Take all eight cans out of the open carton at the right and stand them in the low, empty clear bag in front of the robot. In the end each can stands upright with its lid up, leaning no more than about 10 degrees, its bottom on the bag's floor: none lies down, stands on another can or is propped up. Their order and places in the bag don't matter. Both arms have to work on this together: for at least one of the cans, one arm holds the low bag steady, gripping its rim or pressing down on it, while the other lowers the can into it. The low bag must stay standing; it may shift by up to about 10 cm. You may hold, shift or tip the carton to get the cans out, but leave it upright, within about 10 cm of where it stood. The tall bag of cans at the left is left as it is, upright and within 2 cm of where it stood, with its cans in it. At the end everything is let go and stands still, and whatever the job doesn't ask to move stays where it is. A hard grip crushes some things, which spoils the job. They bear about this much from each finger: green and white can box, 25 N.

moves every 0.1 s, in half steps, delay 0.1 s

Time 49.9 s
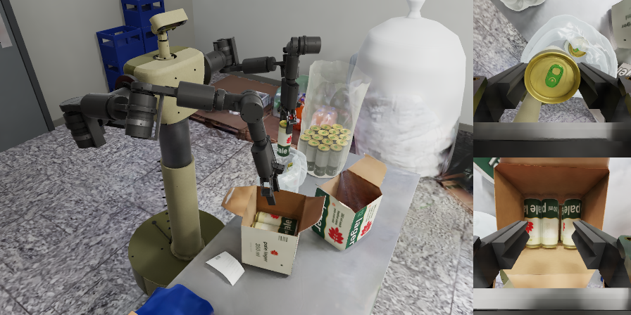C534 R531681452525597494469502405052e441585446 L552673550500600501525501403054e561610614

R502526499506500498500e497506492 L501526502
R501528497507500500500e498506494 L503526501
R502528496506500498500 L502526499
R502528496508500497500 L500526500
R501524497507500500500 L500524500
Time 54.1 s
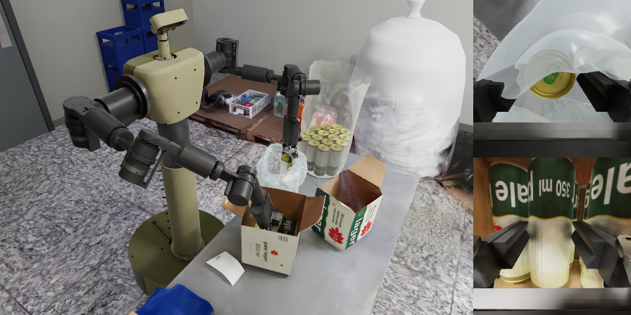C534 R533720454530593521472529409053e442611434 L559710552501600500524500403062e564631619

R500438500 L498412497
R502426499 L485420481494514492515
R502420499 L474436469491528484515
R502418499 L470440465490532482512
R502418499 L468440464490530482500
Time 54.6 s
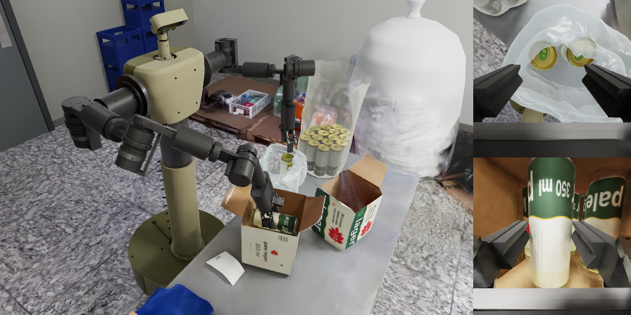C534 R533701454530593521472529408053e439600435 L554690546509599494508493401075e563620616

R502418499 L467440462490530482500
R500418500 L468440461490532482500
R501418502 L468440461490532482500
R502418503 L468440461490530482500
R500432517507506503490 L467440462489530484500
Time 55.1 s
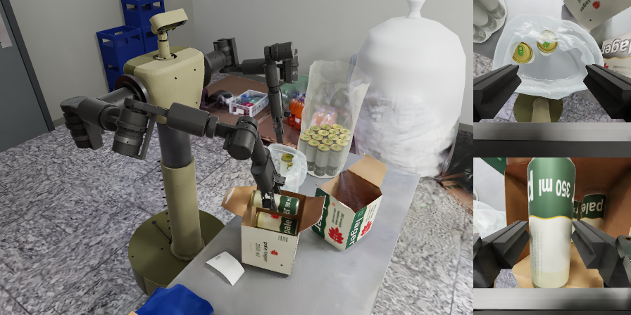C534 R532680454530593521472529409053e438590438 L545674536521596481477486404075e560610610

R498444533512512506490 L465440461487530482500
R498450553517518510490e511478534 L467440460489530481500
R497450570521522512490e512478535 L467440460490532482500
R497468551514516510490 L477460474492520489500
R499486527508508504490 L489480488497508495500
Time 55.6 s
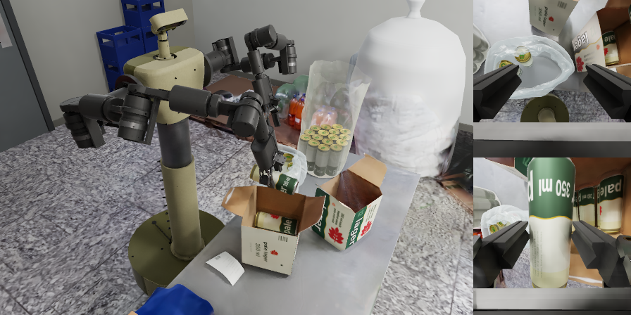C534 R532668465526592529456538419053e439586444 L537659526528590466451483415075e556602607

R499492520513514508490 L490484490498508497500
R499494523521522512490 L490484490497508495500
R497498524524524513490 L493484490497508495500
R497500524524524513490 L493486490498508494500
R499500523522524514490 L490486490499508496500
